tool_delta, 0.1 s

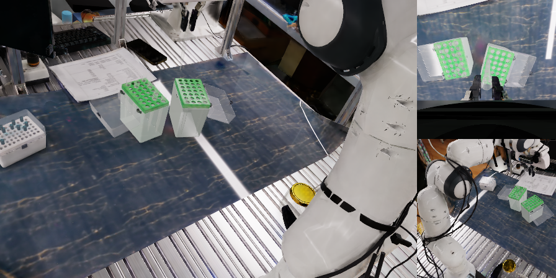R 49 447 862, 1 100 0, 87 -1 50, 14. Camera 774, 16 69 71, 97 -23 0

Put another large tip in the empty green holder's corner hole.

R499535500500500489495
